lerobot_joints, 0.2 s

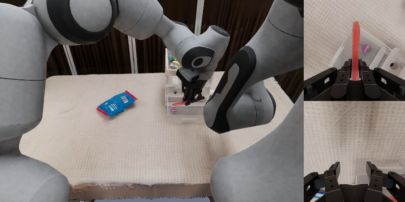R joints -1 1 -7 -168 -18 188 145, 403 -266 86, 33 0 -95, -1 100 -1, 50. L joints -18 35 -28 -101 34 121 128, 489 -148 109, 8 23 -97, 84 51 19, 13. Camera -153 -36 675, 75 5 -66, 4 -100 -3
{"right_j1.pos": -0.8, "right_j2.pos": 0.6, "right_j3.pos": -6.9, "right_j4.pos": -168.2, "right_j5.pos": -18.2, "right_j6.pos": 188.2, "right_j7.pos": 145.2, "right_grip.pos": 58, "left_j1.pos": -18.0, "left_j2.pos": 34.9, "left_j3.pos": -28.4, "left_j4.pos": -101.1, "left_j5.pos": 34.3, "left_j6.pos": 121.4, "left_j7.pos": 128.4, "left_grip.pos": 15}

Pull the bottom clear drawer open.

{"right_j1.pos": -0.8, "right_j2.pos": 0.6, "right_j3.pos": -6.9, "right_j4.pos": -168.2, "right_j5.pos": -18.2, "right_j6.pos": 188.2, "right_j7.pos": 145.2, "right_grip.pos": 58, "left_j1.pos": -17.9, "left_j2.pos": 38.4, "left_j3.pos": -26.9, "left_j4.pos": -101.4, "left_j5.pos": 36.6, "left_j6.pos": 127.1, "left_j7.pos": 127.5, "left_grip.pos": 0}
